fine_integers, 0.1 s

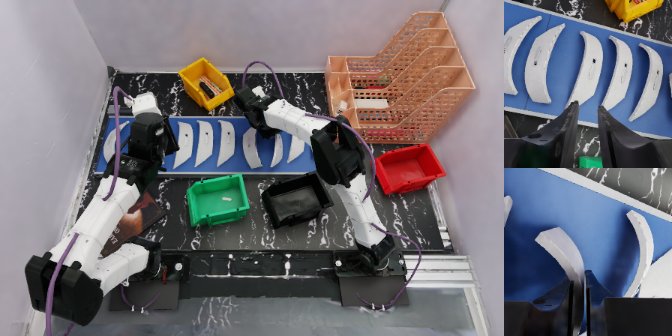R 430 -67 56, 54 -28 -80, 29 -82 49, 4. L 306 249 210, 87 7 -49, 18 -97 18, 17. Camera -203 36 946, 49 -2 -87, -2 -100 1
42970,-6700,5602,25715,5904,6777,442,30645,24918,21027,26339,3810,15503,1746

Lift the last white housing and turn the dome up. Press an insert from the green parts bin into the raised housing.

43684,-7581,5776,25247,5535,6969,0,30627,24669,21089,26303,3675,15505,1679
